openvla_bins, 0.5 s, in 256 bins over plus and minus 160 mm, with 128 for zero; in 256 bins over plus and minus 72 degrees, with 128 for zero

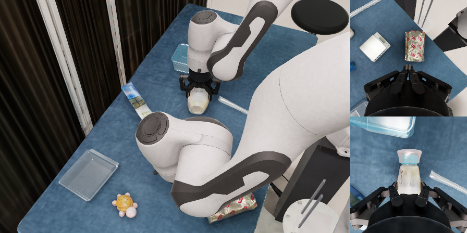R 83 -70 1219, 1 63 78, 98 13 -12, 60. L 46 186 910, 27 50 82, 39 73 -57, 1. Camera 942, 0 -62 -78

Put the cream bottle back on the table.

128 130 131 128 127 128 255 126 135 128 128 128 128 124
